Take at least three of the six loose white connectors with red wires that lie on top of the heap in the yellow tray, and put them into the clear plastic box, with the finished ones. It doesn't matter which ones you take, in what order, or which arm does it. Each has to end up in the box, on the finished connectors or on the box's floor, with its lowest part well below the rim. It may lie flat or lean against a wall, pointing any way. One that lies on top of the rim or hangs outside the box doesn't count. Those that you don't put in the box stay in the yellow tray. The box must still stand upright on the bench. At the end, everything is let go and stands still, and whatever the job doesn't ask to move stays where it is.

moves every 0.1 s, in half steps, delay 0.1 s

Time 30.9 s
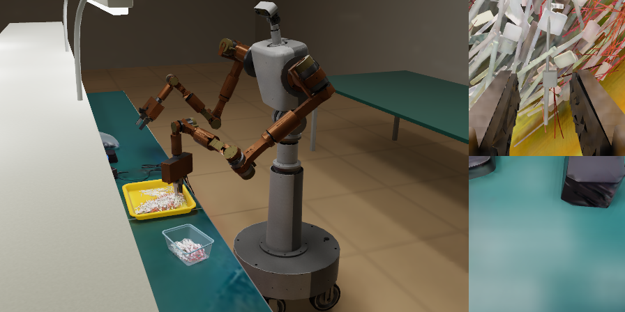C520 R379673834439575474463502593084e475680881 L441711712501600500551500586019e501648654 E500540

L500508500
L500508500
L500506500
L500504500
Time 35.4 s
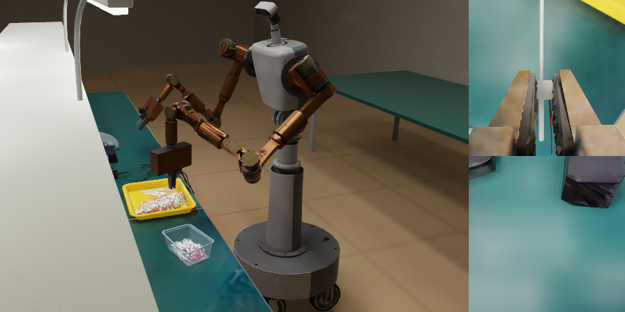C520 R379673834439575474463502593084e475680881 L442682657497600503571500571005e515644625 E500540

L535542355498504499500e564530474
L544542359497502497500e566528475
L552540368495502496500e561522479
L555534382497504497500e555518482
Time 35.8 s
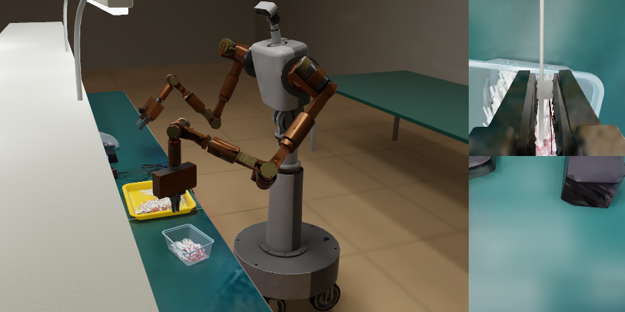C520 R379673834439575474463502593084e475680881 L449690626498600502573500568005e528650619 E500540

L552530402498502495500e546514485
L542522430497500497500e534510489
L525512460e521506495
L510506484e507502498
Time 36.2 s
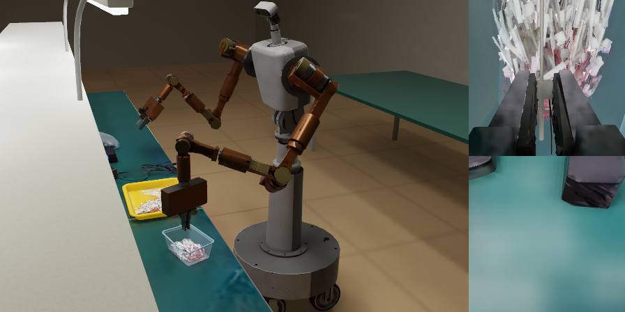C520 R379673834439575474463502593084e475680881 L460696607501600499574500567005e537652616 E500540

hold
hold
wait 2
L499512502
L499524502501502498500
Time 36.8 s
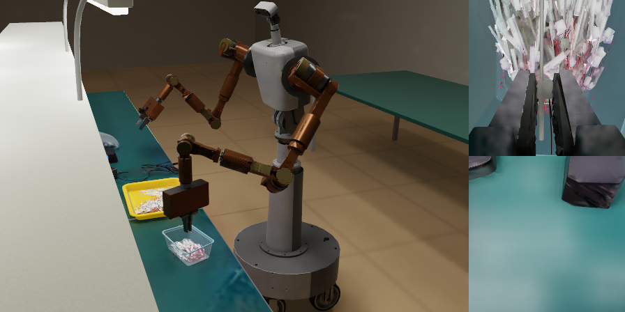C520 R379673834439575474463502593084e475680880 L460697606500600499574500567005e539653616 E500540

L499528502
L500528500
L499528502
L500520500
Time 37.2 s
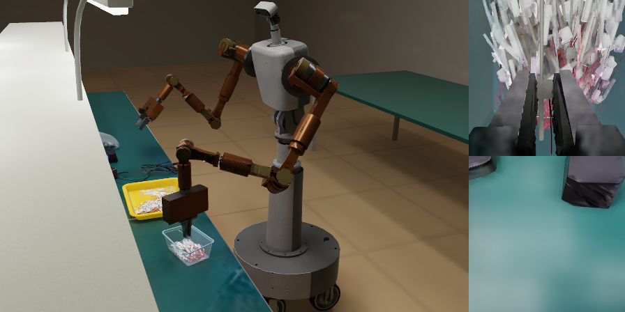C520 R379673834439575474463502593084e475680880 L460702606501600500574500567005e539654617 E500540

L502520501
L502526501
L502528501
L500528500
